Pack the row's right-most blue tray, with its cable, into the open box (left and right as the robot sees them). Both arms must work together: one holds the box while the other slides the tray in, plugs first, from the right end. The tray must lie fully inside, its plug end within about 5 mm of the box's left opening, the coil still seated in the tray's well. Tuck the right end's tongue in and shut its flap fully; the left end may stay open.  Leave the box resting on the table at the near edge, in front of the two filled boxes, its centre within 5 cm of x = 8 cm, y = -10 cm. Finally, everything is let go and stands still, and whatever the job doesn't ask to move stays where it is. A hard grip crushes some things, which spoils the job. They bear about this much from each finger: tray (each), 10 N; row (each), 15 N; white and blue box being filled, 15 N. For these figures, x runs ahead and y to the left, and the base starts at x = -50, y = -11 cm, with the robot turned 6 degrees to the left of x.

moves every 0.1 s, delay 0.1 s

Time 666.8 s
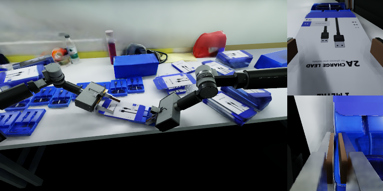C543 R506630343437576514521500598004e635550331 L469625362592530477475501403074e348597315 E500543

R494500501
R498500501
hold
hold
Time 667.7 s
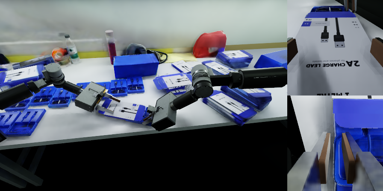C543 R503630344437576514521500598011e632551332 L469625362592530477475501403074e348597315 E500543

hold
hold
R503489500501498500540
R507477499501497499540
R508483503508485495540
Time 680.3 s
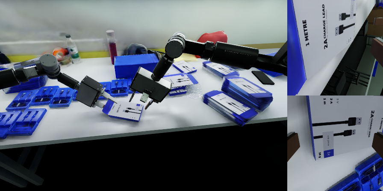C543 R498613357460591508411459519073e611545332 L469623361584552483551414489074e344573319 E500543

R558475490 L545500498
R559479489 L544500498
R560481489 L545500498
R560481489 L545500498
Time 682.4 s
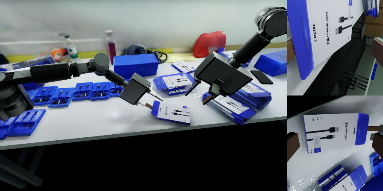C543 R552593346460591508411459519073e662533316 L518618362584552482551415489074e384568332 E500543

L479487505
L489493502
L498498501
hold
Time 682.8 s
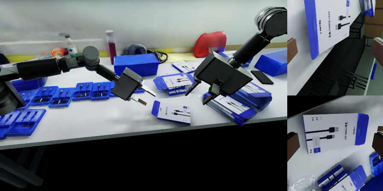C543 R552593346460591508411459519073e662533316 L511613363584552483551415489074e377566331 E500543

hold
hold
hold
hold
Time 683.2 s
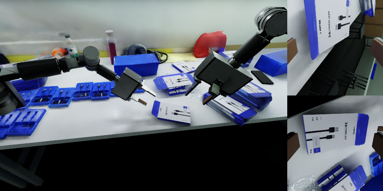C543 R552593346460591508411459519073e662533316 L511613363584552483551415489074e378566331 E500543

hold
hold
hold
hold
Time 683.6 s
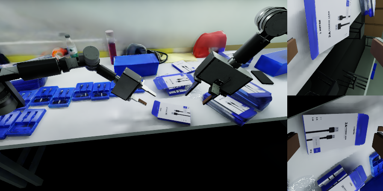C543 R552593346460591508411459519073e662533316 L511613363584552483551415489074e378566331 E500543

hold
hold
hold
hold
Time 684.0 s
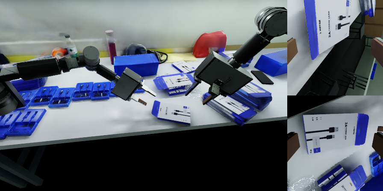C543 R552593346460591508411459519073e662533316 L511613363584552483551415489074e378566331 E500543

done
